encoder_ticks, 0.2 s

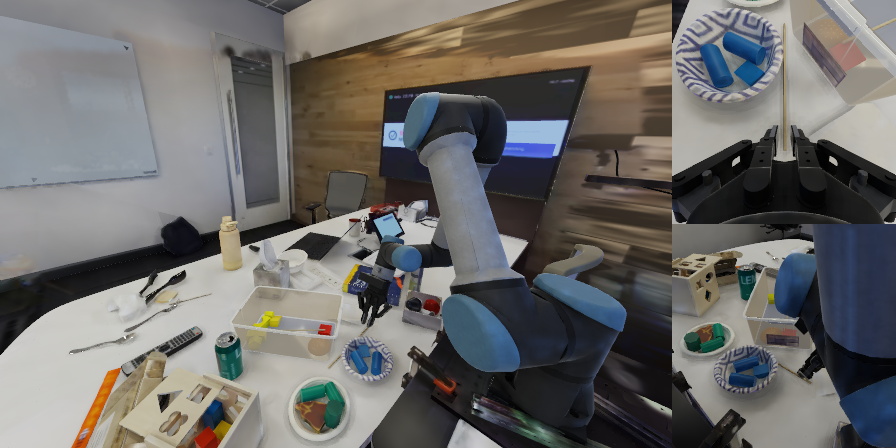R joints -218 -50 127 -149 -70 226, 440 -66 43, -1 45 -89, 100 4 0, 16. Camera 75 534 645, 62 -71 -34, -74 -67 3
-433,1484,3489,350,1251,4624,16

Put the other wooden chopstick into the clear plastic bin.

-382,1467,3523,254,1187,4693,16
